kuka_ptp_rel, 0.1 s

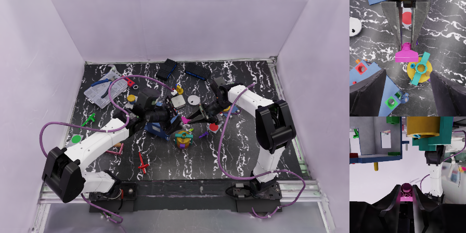R joints 22 107 76 -56 -53 94, 265 -28 152, -28 75 -60, -94 -34 1, 16. L joints -38 73 55 -17 27 18, 244 25 197, 29 -81 -51, -94 -34 1, 61. Camera -178 29 962, 50 1 -87, -1 -100 -1

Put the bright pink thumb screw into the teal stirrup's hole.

R: GRIP(0.0)
L: PTP_REL {A1 -0.18, A2 0.40, A3 -0.02, A4 0.53, A5 -0.19, A6 -0.14}
L: GRIP(59.8)
